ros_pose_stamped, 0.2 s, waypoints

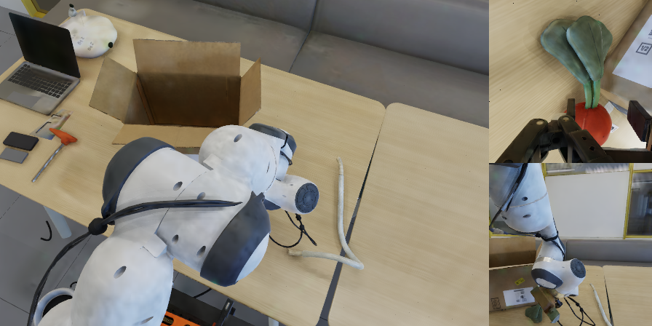R 576 -2 88, 34 55 -76, 29 71 64, 53. Camera 85 -210 1043, 48 23 -85, 42 -91 0
pose: {position: {x: 0.5760, y: -0.0017, z: 0.0877}, orientation: {x: 0.198, y: 0.918, z: 0.324, w: 0.115}}
gripper: {position: 0.0532}

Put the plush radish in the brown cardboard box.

pose: {position: {x: 0.5812, y: -0.0088, z: 0.0850}, orientation: {x: 0.205, y: 0.920, z: 0.312, w: 0.121}}
gripper: {position: 0.0529}
